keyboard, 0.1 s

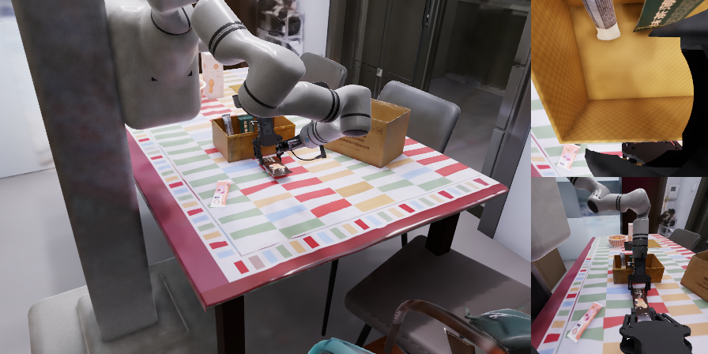R 58 482 998, -35 57 75, 91 0 42, 30. L 19 595 1155, 15 91 -38, 93 0 37, 50. Camera 622, 0 49 87, 100 -1 0

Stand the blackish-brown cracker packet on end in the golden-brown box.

L> r12 i1 e6 x5
